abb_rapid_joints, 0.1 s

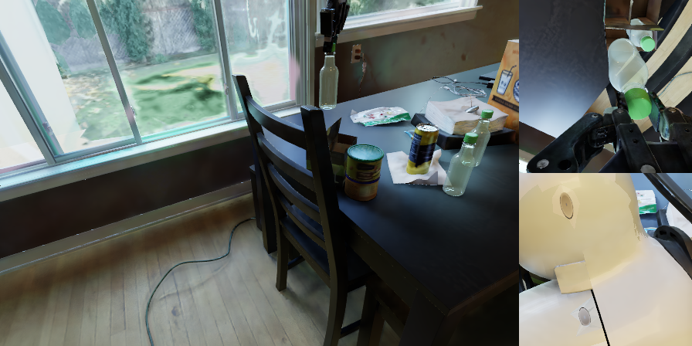R joints -2 29 -10 -73 11 108 -46, 726 -95 359, 12 8 -99, -54 84 0, 25. Camera 98 393 491, 78 -33 -54, -43 -90 -9
MoveAbsJ [-2.1,28.7,-9.7,-73.2,10.5,107.8,-45.5], vmax, fine, tool0;
g_MoveTo 25.4;

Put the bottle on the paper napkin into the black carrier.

MoveAbsJ [-1.9,28.6,-9.7,-74.6,10.3,109.2,-45.3], vmax, fine, tool0;
g_MoveTo 0.0;
